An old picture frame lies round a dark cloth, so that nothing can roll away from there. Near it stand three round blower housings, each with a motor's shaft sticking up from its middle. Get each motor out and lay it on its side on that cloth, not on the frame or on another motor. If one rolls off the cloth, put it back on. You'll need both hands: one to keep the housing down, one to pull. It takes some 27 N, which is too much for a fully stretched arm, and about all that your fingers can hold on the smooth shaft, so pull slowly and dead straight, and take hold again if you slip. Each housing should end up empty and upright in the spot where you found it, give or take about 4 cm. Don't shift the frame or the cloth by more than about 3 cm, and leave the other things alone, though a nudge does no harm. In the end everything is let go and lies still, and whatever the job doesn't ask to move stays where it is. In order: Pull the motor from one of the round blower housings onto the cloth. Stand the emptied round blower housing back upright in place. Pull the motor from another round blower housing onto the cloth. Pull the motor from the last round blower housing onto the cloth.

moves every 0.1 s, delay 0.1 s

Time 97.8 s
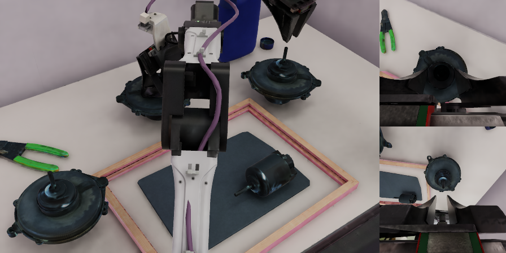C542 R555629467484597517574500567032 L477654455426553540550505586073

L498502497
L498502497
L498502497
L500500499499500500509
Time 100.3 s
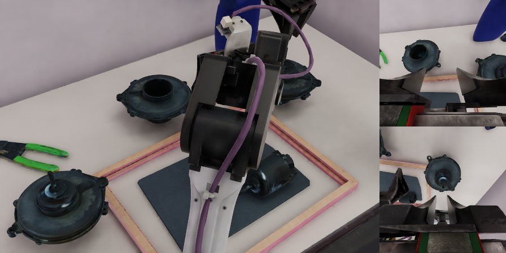C542 R555629467484597517574500567032 L518644448453530583588509546088

L596480516515519498500
L595488521516514499500
L585498526518506500500
L572506525518500501500
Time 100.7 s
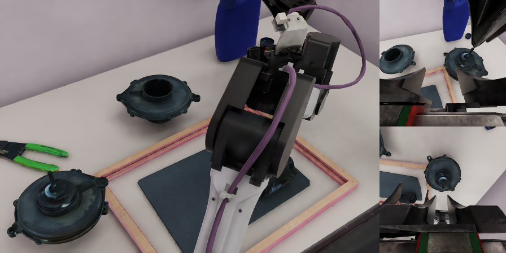C542 R555629467484597517574500567032 L547642451468521593595505531088

L549501521517496501500
L531493518516494500500
L515484512513495498500
L508479509511497496500
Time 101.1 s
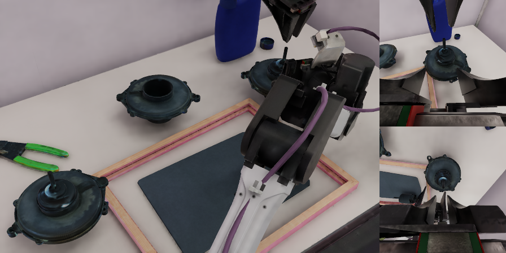C542 R555629467484597517574500567032 L559648455464510593593507535088

L507482505508499496500
L508486505506501496500
L509488505505502497500
L510489505505503497500
